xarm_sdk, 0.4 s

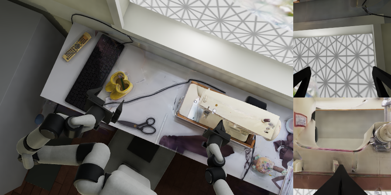R 433 -199 242, 86 5 -50, -6 100 -1, 0. L 275 245 449, 78 -1 -62, 1 100 0, 89. Camera 266 96 1349, 8 4 -100, 52 -85 1
right.set_servo_cartesian([433.0, -198.6, 241.6, -178.3, 60.0, -174.9])
right.set_gripper_position(0)
left.set_servo_cartesian([274.9, 245.4, 448.8, -179.8, 51.4, 179.6])
left.set_gripper_position(845)

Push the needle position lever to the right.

right.set_servo_cartesian([406.6, -194.5, 240.9, -179.5, 60.2, -174.9])
left.set_gripper_position(843)
